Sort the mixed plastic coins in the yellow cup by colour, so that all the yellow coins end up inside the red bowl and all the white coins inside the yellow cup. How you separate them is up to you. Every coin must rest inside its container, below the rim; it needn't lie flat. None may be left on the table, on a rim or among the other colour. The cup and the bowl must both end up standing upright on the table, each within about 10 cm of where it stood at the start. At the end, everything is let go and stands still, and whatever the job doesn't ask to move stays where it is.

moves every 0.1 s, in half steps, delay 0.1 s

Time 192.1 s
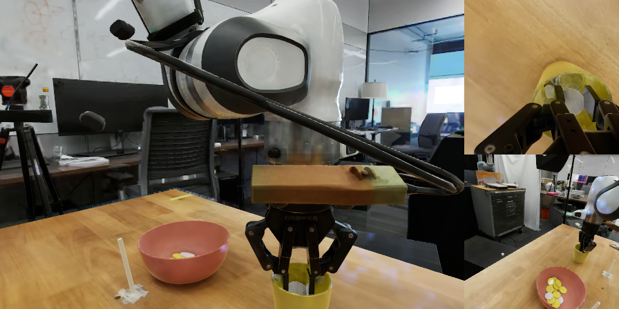C508 R523560343501600501400501509034e444417303

R509508505
R505508503
R502506502
hold
hold
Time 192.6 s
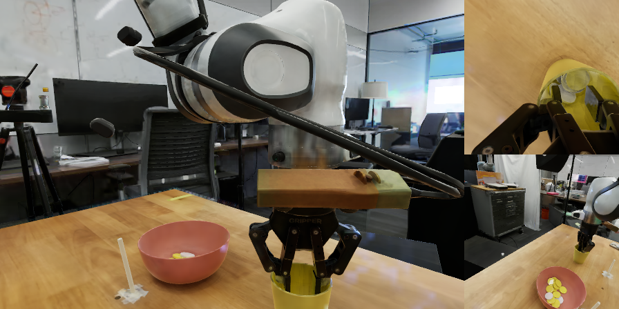C508 R524562343501600501400501509034e445418303

hold
R498496498
R489474494
R480454491
R477408498
R470368503
R437390545509510503500
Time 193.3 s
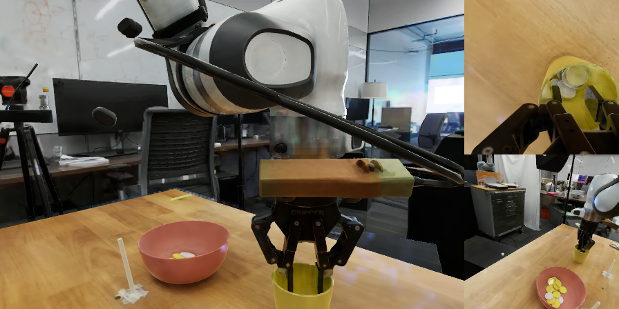C508 R525552345502600502400502509034e442415303

R401428587517518505500
R372478619523524506500
R360514631526526508500
R366528634525528504500
R373530629525528504500
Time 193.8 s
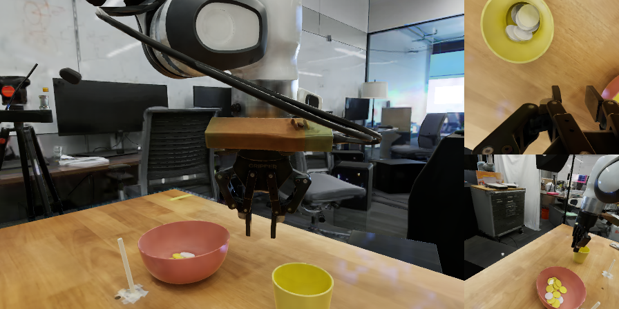C508 R507548367499599516402496519034e435410303

R383528627525530502505
R389528626527530502505
R403528613523526502500
R415526599521524503500
R439520571514520502500
